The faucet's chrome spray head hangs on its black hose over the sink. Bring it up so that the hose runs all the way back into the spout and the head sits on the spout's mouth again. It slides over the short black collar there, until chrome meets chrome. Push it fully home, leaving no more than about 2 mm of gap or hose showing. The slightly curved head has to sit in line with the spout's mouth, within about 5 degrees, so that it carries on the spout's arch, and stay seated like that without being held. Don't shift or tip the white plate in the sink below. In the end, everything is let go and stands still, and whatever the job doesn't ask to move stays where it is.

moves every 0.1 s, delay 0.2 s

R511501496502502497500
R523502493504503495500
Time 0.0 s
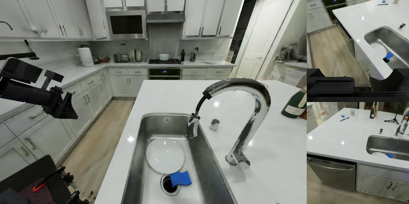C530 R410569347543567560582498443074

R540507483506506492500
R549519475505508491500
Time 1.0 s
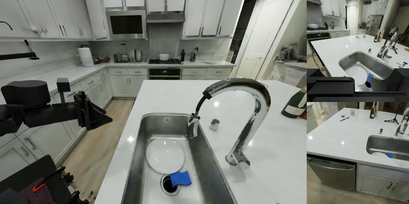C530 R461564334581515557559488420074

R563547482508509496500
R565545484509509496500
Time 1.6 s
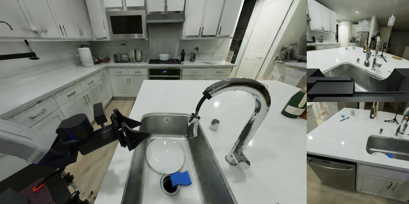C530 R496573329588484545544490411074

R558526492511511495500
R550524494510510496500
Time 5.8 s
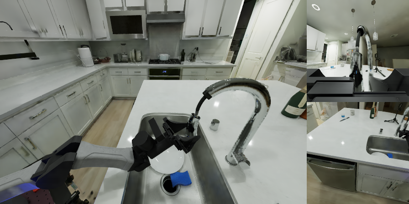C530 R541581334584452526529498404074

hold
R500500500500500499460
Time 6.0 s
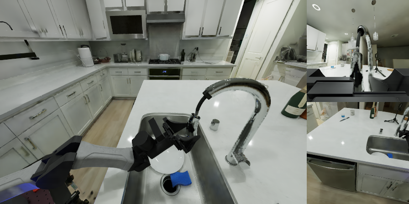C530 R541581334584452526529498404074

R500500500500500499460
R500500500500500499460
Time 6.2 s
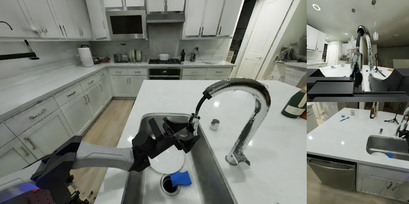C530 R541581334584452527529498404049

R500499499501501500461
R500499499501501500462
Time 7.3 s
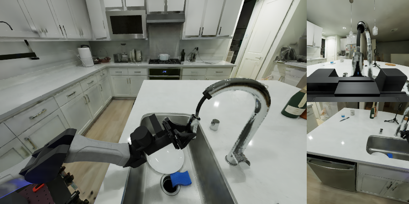C530 R540582334591467524525500403039

R487436499507506507490
R489429497507506504490
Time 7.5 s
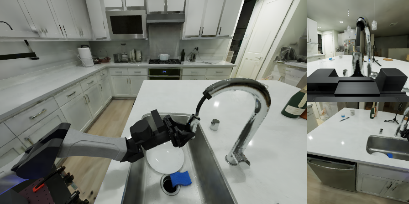C530 R539582335595477521522502402039

R490429497507504498490
R491429497507503492490
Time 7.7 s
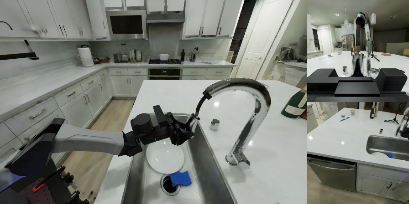C530 R538582335598489518518504402039

R492424496508503493490
R492424496507503493490
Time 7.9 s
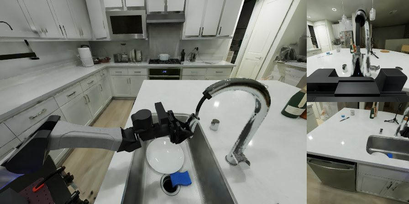C530 R538582335598490517518504402039

R492424496507502491490
R492424495507502488490
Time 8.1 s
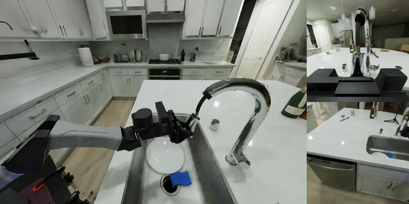C530 R538582335598494516516505401039

R492424495507502488490
R492425496507502488490
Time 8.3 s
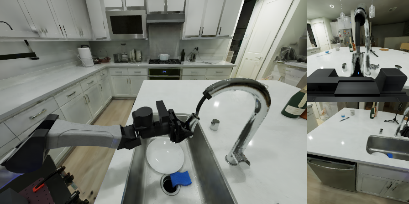C530 R538582335599494516516505401039

R492425496507502488490
R492427495507501489490
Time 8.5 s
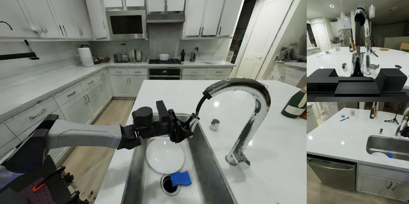C530 R538581336599493515516506401039

R496428494506501489490
R499435495504500491490
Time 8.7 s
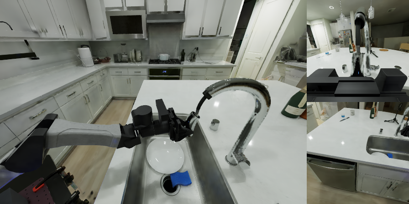C530 R538577336598491515516507401039

R502451497503500494490
R504469497501499497490
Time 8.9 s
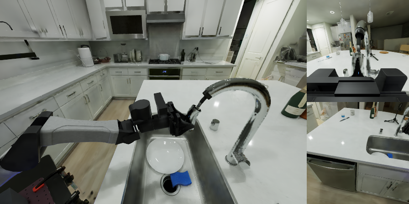C530 R538567336598486514515509402039

R505483497
R507495499
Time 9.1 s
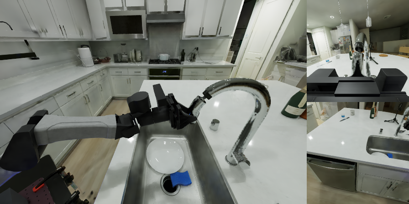C530 R538558335598483512514511402039

R507503501
R508501501
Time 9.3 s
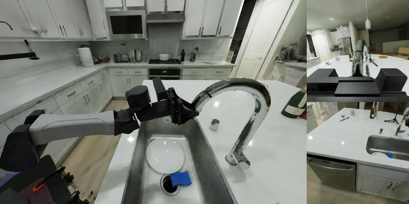C530 R538556334598484512513511401039

R507499500499498498490
R506497500499498497490
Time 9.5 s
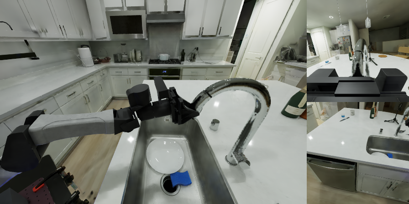C530 R539556334598485512513510401039

R504496500499498497490
R504495500500498497490
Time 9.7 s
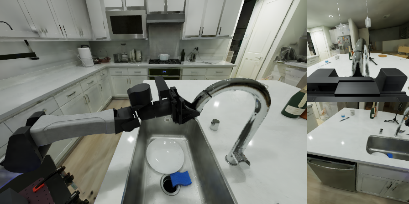C530 R539556334598486511513510401039

R503495500500497496490
R503495500500497496490
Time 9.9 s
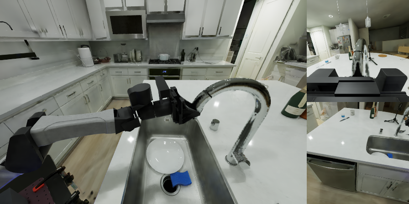C530 R539556334598486511513510401039

R503496500500497496490
R503496500500497496490
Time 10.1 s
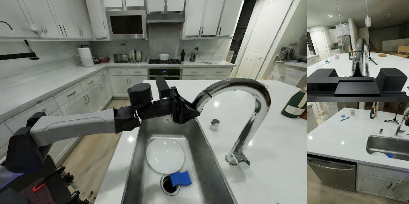C530 R539556334598486511513510401039

R504496500500497496490
R503496500500498497490
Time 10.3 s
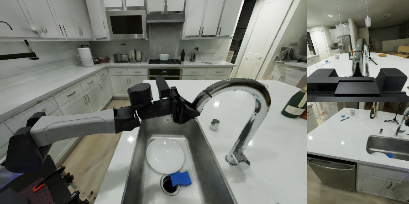C530 R540556334598486512513510401039

R502496500499498498490
R501496500
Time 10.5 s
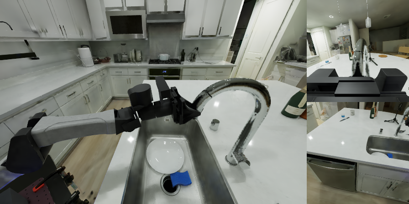C530 R540556334598485513514510402039

R500497500
R500497501
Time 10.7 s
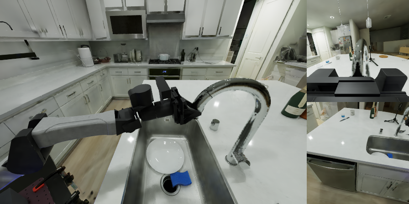C530 R540555334598484514515510402039

R500498501
R499497501
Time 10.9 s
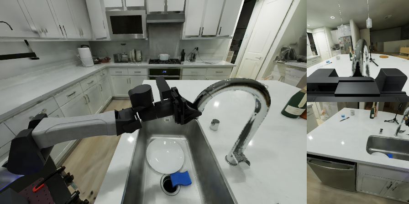C530 R540555334598484514515510402039

R499497501
R499497501
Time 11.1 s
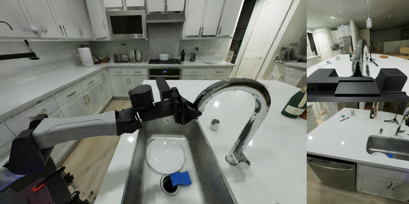C530 R541556334598484514515510402039

R499497501
R499497500
R499497500
R499498501500500499536
R499498500500500499536
R499498500500500499533
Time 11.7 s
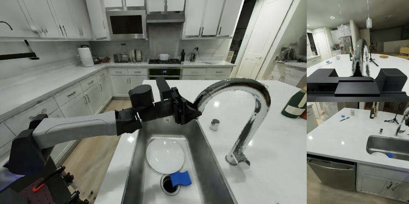C530 R541555334598484514515510402041

R502525500498501508512
R508546501497501511500
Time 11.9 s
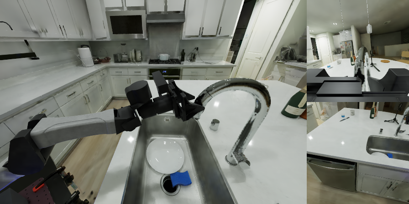C530 R538542334595472514518511402075

R510552502497501512500
R509546502498501509500
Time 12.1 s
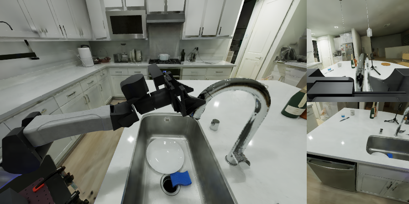C530 R538542334595474514518511402075

R508541501498501508500
R500536500499501507500
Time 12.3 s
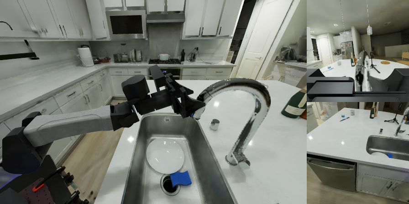C530 R539545334596476515517510402074

R491527499499501504500
R477514497
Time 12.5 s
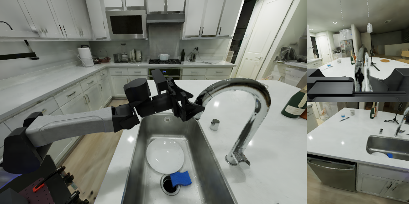C530 R539551334597480515517509402074

R464481494502501497500
R457452492504501492500
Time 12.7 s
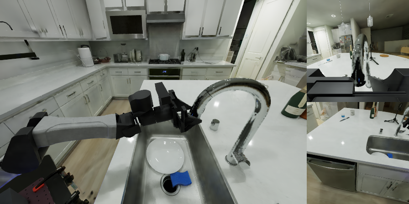C530 R538569334598490515516508402074

R455440493505501489500
R461448497504500491500
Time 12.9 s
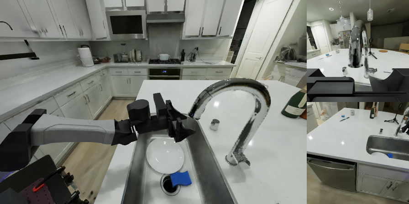C530 R531568331598489514515508401074

R469466500503500494500
R481478501502500496500
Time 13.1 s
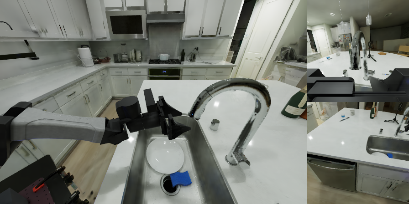C530 R526562331598485514516509402074

R489482500501501497500
R492478500502501496500
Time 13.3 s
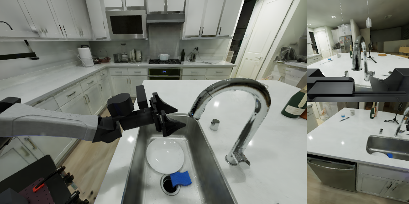C530 R524563331598486515516509402074

R493473501502501495500
R493473501502500495500
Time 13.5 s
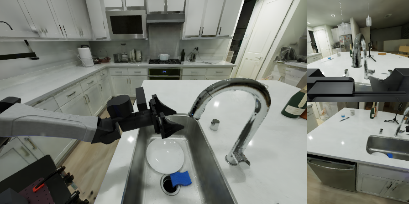C530 R524564330598487514515509402074

R493472501502500495500
R493474501502500495500
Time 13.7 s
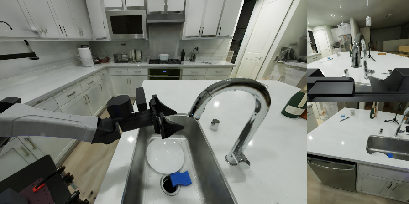C530 R524564330598486514515509402074

R494478501502500496500
R497489501
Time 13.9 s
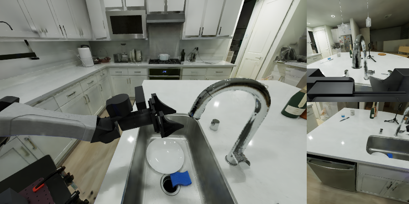C530 R523560331598484514516509402074

hold
R502507500
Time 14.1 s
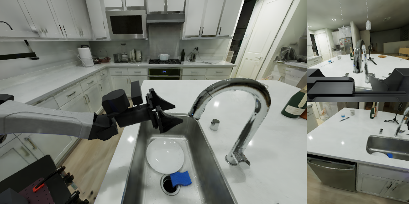C530 R522555331597481514516510402074

R502507500
R502507500
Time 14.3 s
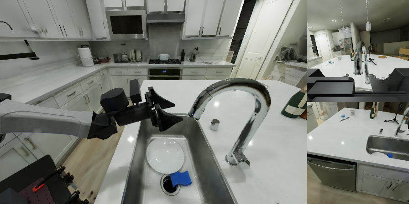C530 R522555331597481514516510402074

R502506500
R502506500
R502506500
R502506500
R502506500
R502506500
R501506500
R501505500
R501505501
R501505501
R501505501
R501505500
R501505500
R501504501
R500502501
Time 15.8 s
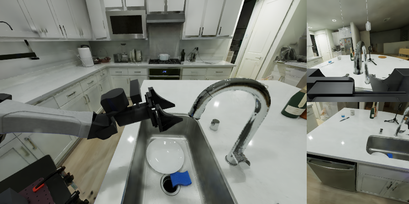C530 R522556331597481514516510402074

hold
hold
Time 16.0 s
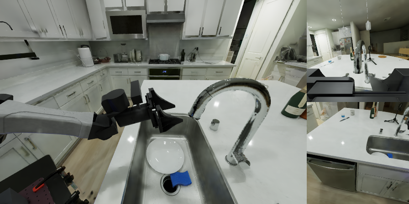C530 R522556331597482514516510402074

done
